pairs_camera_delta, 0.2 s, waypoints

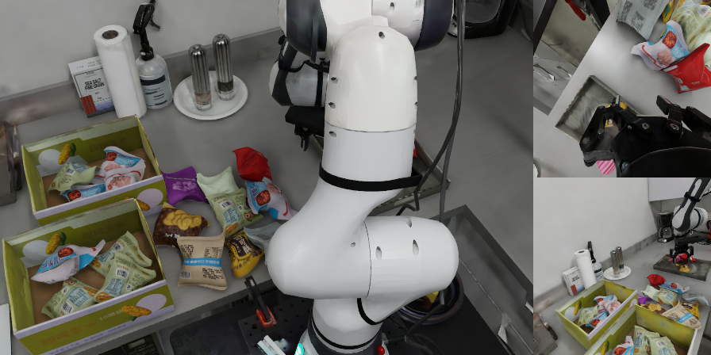R 134 -58 1321, -2 73 68, -87 -35 34, 79. Camera 1103, -1 -65 -76

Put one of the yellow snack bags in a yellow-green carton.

position x=+80 y=-33 z=+53 rotation rx=+0.0 ry=+1.0 rz=+5.1 grip=-1
